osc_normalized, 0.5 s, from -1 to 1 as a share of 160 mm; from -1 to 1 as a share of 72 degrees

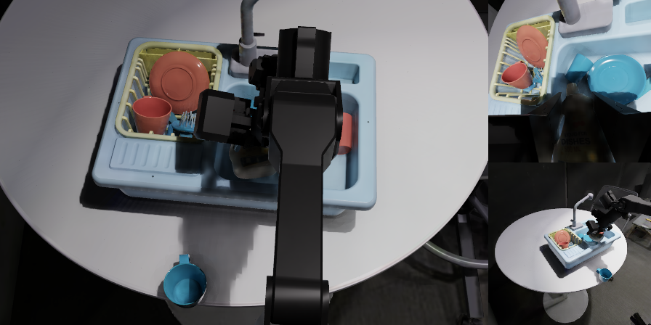R 589 30 129, 51 30 -80, 5 -94 -33, 35. Camera 143 17 799, 50 3 -86, 4 -100 -1

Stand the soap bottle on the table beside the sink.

[-0.305, 0.049, 0.067, -0.011, 0.083, 0.073, 0.29]
